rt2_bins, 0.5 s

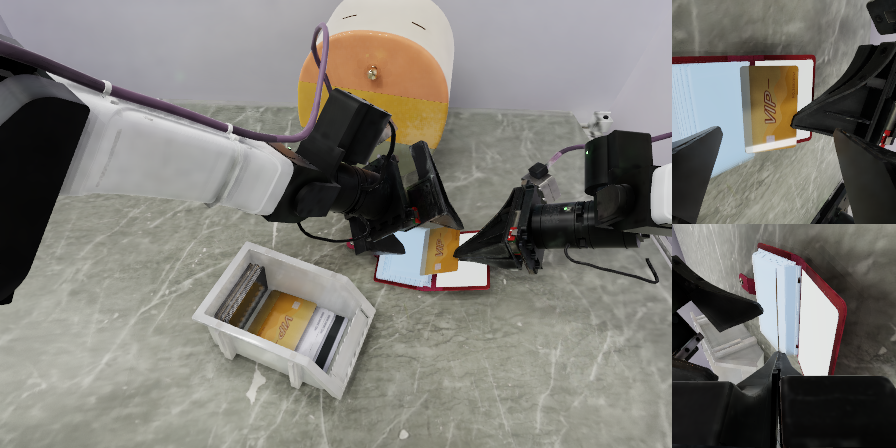R 344 -204 50, 39 74 -55, -13 -55 -83, 0. L 358 -148 69, 36 -74 -57, -15 -65 74, 91. Camera -14 -20 501, 66 -1 -75, 1 -100 3

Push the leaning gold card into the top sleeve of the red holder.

0 129 132 127 140 124 128 255 128 128 128 128 128 128 1
